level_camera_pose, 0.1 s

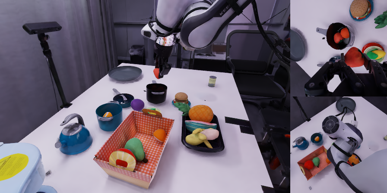R 61 280 705, -7 91 40, 28 41 -87, 45. Camera 494, 0 50 87, 100 1 0
R515570426493591540528541413045

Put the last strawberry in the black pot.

R513578444492593535523536410006
